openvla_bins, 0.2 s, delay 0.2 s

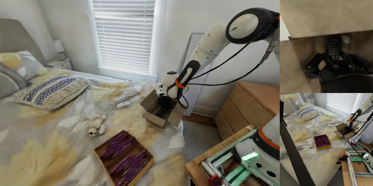R 216 144 897, -1 82 57, 77 37 -52, 51. Camera 624, 4 -83 -56

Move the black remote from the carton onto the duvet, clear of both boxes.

130 104 110 128 128 128 33
